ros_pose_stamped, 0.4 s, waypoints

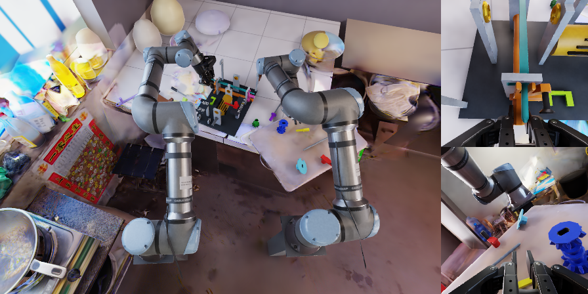R 520 -372 79, -96 -7 -28, 10 84 -54, 18. L 808 41 48, -21 -43 -88, -89 46 -1, 18. Camera -122 18 1068, 47 0 -89, -4 -100 -2
right_pose: {position: {x: 0.5196, y: -0.3720, z: 0.0788}, orientation: {x: -0.209, y: -0.771, z: 0.197, w: 0.569}}
right_gripper: {position: 0.0182}
left_pose: {position: {x: 0.8081, y: 0.0415, z: 0.0476}, orientation: {x: 0.502, y: -0.829, z: 0.134, w: 0.207}}
left_gripper: {position: 0.0182}

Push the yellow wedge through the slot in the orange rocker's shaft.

right_pose: {position: {x: 0.5162, y: -0.3908, z: 0.0780}, orientation: {x: -0.404, y: -0.809, z: 0.155, w: 0.398}}
right_gripper: {position: 0.0186}
left_pose: {position: {x: 0.8082, y: 0.0416, z: 0.0475}, orientation: {x: 0.502, y: -0.829, z: 0.134, w: 0.207}}
left_gripper: {position: 0.0000}
